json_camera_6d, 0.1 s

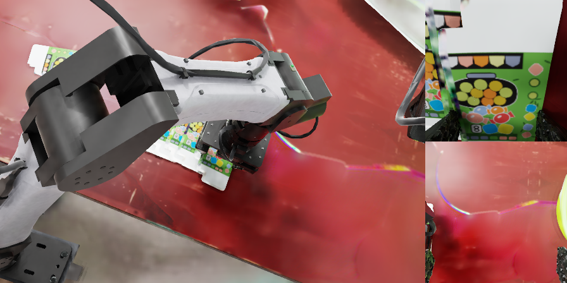R 270 -20 477, 0 -11 99, 95 31 3, 94. L 13 23 735, -29 34 89, 90 42 13, 59. Camera 705, 15 -34 -93
{"right": {"position": [0.270, -0.020, 0.477], "rotation": [0.312, -0.944, -0.104, 0.950, 0.311, 0.031], "gripper": 0.094}, "left": {"position": [0.013, 0.023, 0.735], "rotation": [0.330, -0.840, 0.430, 0.899, 0.419, 0.129], "gripper": 0.059}}

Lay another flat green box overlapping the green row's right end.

{"right": {"position": [0.270, -0.020, 0.477], "rotation": [0.313, -0.944, -0.104, 0.950, 0.311, 0.031], "gripper": 0.094}, "left": {"position": [0.029, 0.015, 0.737], "rotation": [0.348, -0.859, 0.376, 0.910, 0.406, 0.084], "gripper": 0.053}}
